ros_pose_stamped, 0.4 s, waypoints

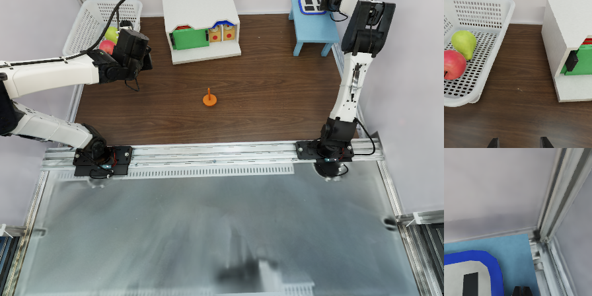R 661 -520 109, 81 -15 -57, -18 -98 0, 0. L 317 255 171, 85 12 -51, 13 -99 -2, 30. Camera -291 -23 746, 39 -1 -92, -3 -100 0
right_pose: {position: {x: 0.6611, y: -0.5202, z: 0.1090}, orientation: {x: 0.881, y: -0.083, z: 0.464, w: 0.042}}
right_gripper: {position: 0.0000}
left_pose: {position: {x: 0.3172, y: 0.2552, z: 0.1711}, orientation: {x: -0.867, y: -0.054, z: -0.493, w: 0.040}}
left_gripper: {position: 0.0299}

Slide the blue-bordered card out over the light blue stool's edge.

right_pose: {position: {x: 0.6620, y: -0.4882, z: 0.1051}, orientation: {x: 0.888, y: -0.083, z: 0.450, w: 0.043}}
left_pose: {position: {x: 0.3170, y: 0.2555, z: 0.1712}, orientation: {x: -0.869, y: -0.059, z: -0.490, w: 0.041}}
left_gripper: {position: 0.0304}
